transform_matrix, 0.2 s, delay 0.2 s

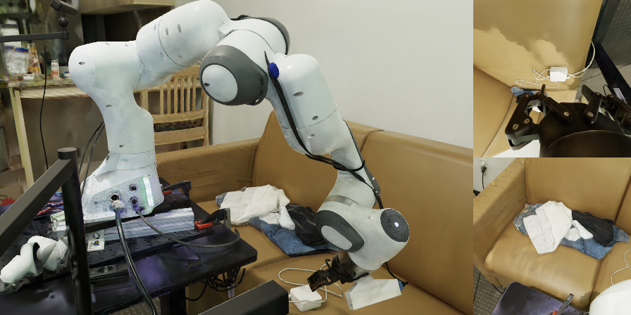R 400 -292 124, 11 58 -81, -98 20 1, 89. Camera -272 -900 752, 51 80 -30, 84 -54 0
matrix: -0.163 -0.981 0.109 0.400 -0.790 0.196 0.581 -0.292 -0.591 0.008 -0.806 0.124; gripper: 0.089

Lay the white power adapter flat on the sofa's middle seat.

matrix: -0.163 -0.980 0.115 0.400 -0.791 0.199 0.579 -0.290 -0.590 0.004 -0.807 0.128; gripper: 0.088
